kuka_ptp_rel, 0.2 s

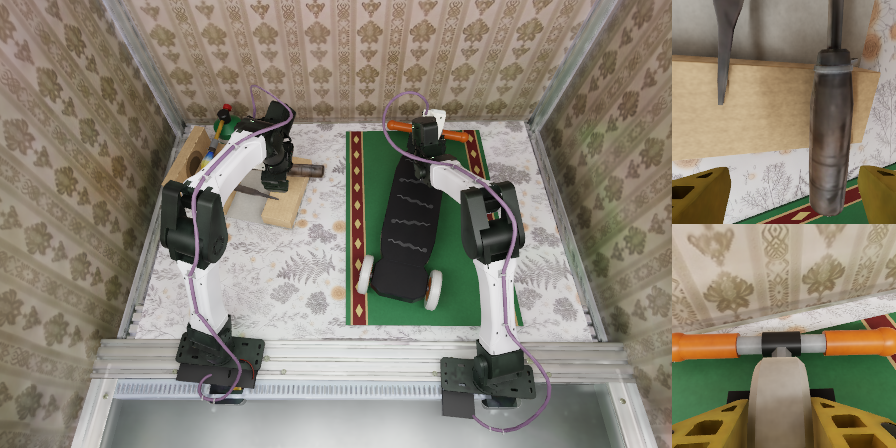R joints 18 134 99 4 23 14, 620 -169 103, 86 -13 -49, -15 -99 0, 28. L joints -14 113 97 -56 -7 -103, 443 218 133, 33 5 -94, 94 0 33, 65. Camera -149 -9 938, 48 7 -87, 10 -99 -3

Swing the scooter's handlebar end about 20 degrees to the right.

R: PTP_REL {A1 0.06, A2 0.12, A3 0.32, A4 -0.45, A5 0.09, A6 0.09}
R: GRIP(0.0)
L: GRIP(65.4)
